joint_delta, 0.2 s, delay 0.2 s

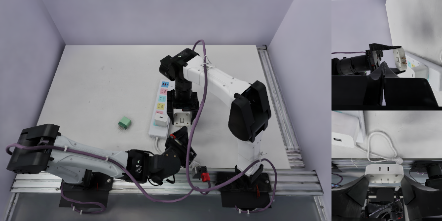R joints 42 112 101 -88 -7 41, 203 -67 142, -19 0 -98, 0 -100 0, 65. L joints -92 86 46 17 -46 74, 133 -74 194, 70 -66 -27, -18 20 -96, 0. Camera -148 -24 836, 49 2 -87, 1 -100 -2

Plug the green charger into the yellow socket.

R441488489654380358459 L466454470460455476500
